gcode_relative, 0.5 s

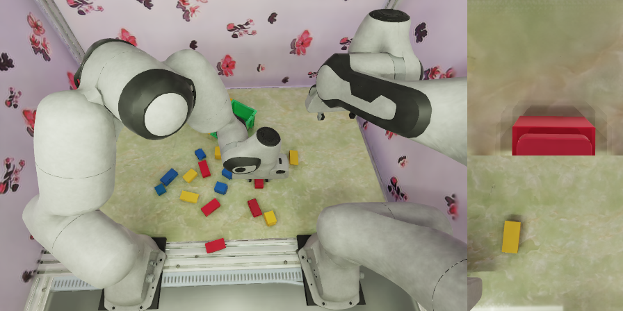R 327 -305 316, -2 -3 -100, 4 -100 3, 78. L 268 -103 17, 0 0 -100, -1 -100 0, 54. Camera -115 1 851, 51 -1 -86, -2 -100 0

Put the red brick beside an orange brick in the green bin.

T2 G91 G1 X-0.6 Y0.9 Z2.6 A0.0 B0.2 C-0.1 S12.4
